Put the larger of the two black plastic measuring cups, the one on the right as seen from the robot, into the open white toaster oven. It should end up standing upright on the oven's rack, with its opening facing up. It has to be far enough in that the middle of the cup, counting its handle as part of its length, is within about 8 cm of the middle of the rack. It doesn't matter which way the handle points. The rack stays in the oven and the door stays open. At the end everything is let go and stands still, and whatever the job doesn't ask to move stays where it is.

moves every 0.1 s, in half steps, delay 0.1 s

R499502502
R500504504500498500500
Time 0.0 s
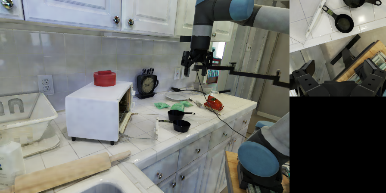C517 R555533430501600502591499542085

R499510511499494502500
R497518517496490502500
R496524523496486502500
R496530528495484504500
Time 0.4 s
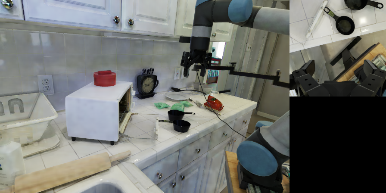C517 R555534432499600501589500546085

R496534532497480505500
R497540537496478507500
R497542542496476507500
R499548546496474507500
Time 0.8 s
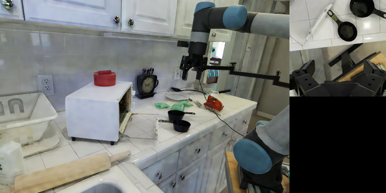C517 R554538437496600500583504555085

R502550549498472508500
R505552551500468509500
R508554555500468512500
R509556556502466513500
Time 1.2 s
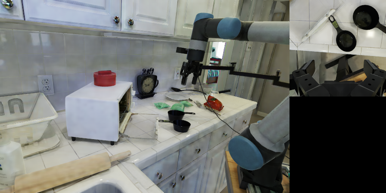C517 R554546446490600498572508569085

R513558558502466513500
R517558556505464512500
R521558556506466513500
R524558555508466514500
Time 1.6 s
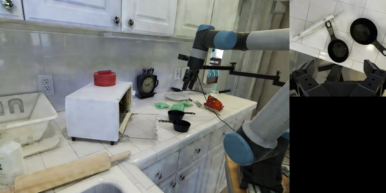C517 R556557459482598498552512585085

R526558556508464514500
R528558553511464513500
R530556549514464512500
R532554546514466512500
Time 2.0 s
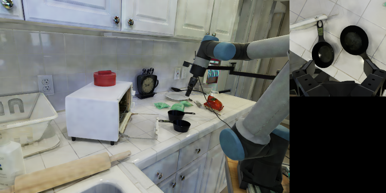C517 R561566469474596500531509595085

R534552545515466511500
R534550540515468511500
R536548537517470510500
R535546531517472510500
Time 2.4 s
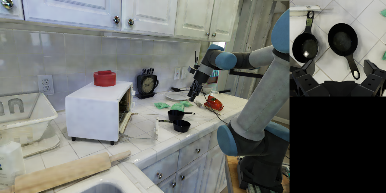C517 R567574478466594503510500600085

R534542529518474508500
R532540525517474507500
R531536522516476504500
R530534520516478504500
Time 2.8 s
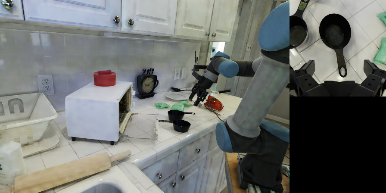C517 R573581483461592509493488599085

R525530517514482503500
R523526513512484502500
R518522508511486501500
R517520507508490502500
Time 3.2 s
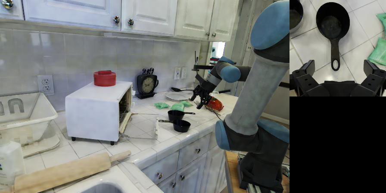C517 R577585487458590513482478596085

R511516504505492503500
R506512501
R502508497
R500506496
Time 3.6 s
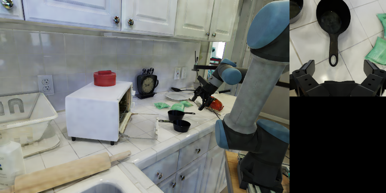C517 R579587488456589514478474594085

R500506496
R500506496
R499504497
hold
hold
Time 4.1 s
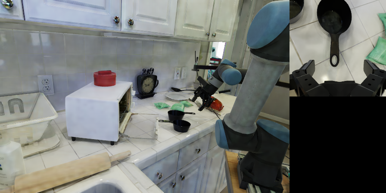C517 R579588488456589514478475594085

hold
R496510500500500500461
R494518499500500500461
R491524500500500500462
R491522500500500500477
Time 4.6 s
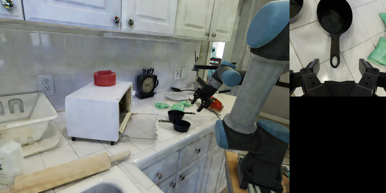C517 R579590488456589514478474594062

R491520500500500500491
R494518499
R494516499
R494514499
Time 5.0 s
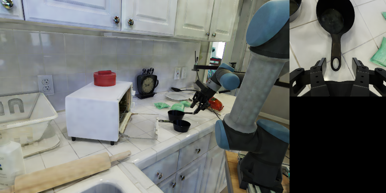C517 R577593488456589514478474594046

R494514499
R496512500
R496510500
R498508499
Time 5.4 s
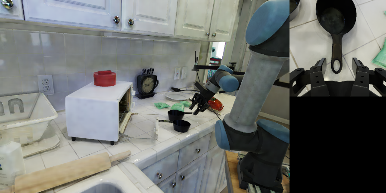C517 R577595488456589514478474594046

R498510499
R500510500
R500508500
R501506498
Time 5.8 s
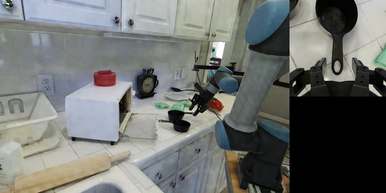C517 R576597488456589514478474594046

R500506500
R502508501
R502508501
R500506500
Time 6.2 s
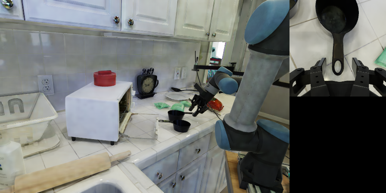C517 R576598488456589514478474594046

R500506500
R500506500
R500506500
R500506500
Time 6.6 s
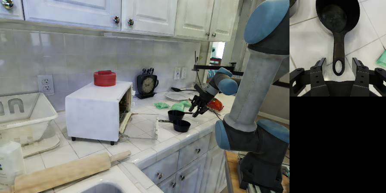C517 R576599488456589514478474594046

R500504500
R501504498
hold
hold
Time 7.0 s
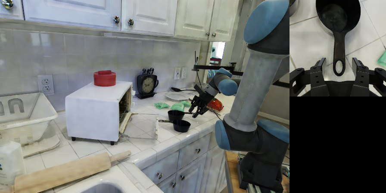C517 R576600488456589514478474594046

hold
R501502503501502498460
R501502503501502498460
R500502500500502500460
R501500498500500500470
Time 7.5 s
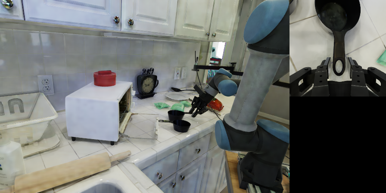C517 R576600488457589514479474594026

R500500500500500500479
R500500500500500500479
R500500500500500500479
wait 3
R501486503
R500454507
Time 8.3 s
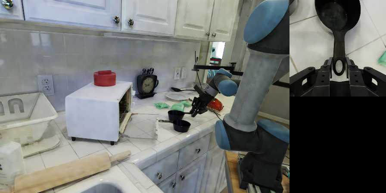C517 R576600488457589514478475594021

R500414509
R500388504
R499388497
R500416493
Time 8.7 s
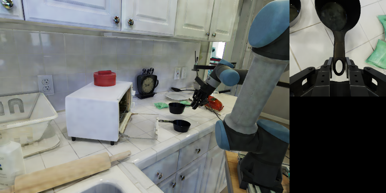C517 R576585488457589514478475594021

R499456497
R500486500
hold
hold
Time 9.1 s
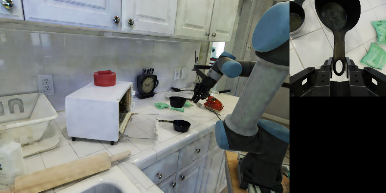C517 R576578488457589514478475594021

hold
R497500501
R486502497499502497490
R471504490498504496490
R454506480494506494490
R439508474495508493490
R427508467496510491490
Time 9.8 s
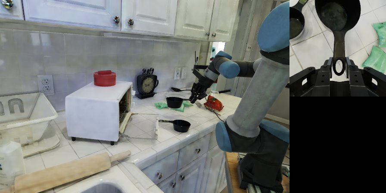C517 R571578485459590514480477595021

R417508460498512492490
R410508451498514492490
R404508445499516495490
R401506439500516496490
